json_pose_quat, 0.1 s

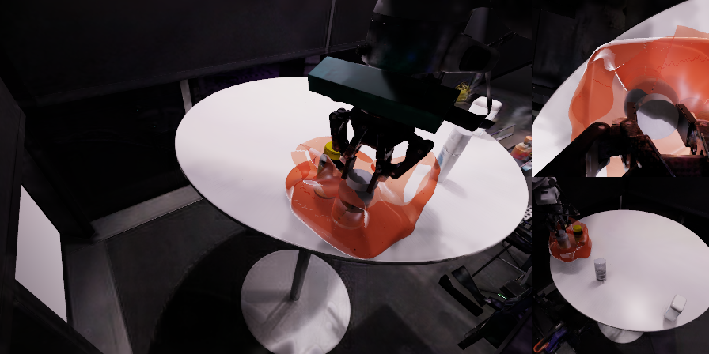R 459 223 105, 1 0 -100, 97 24 1, 40. Camera 282 521 350, 64 -44 -63, -54 -84 4
{"arm": {"position": [0.459, 0.223, 0.105], "rotation": [0.003, 0.618, 0.786, 0.004], "gripper": 0.040}}

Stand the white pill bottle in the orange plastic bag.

{"arm": {"position": [0.464, 0.226, 0.100], "rotation": [0.001, 0.620, 0.785, -0.002], "gripper": 0.000}}
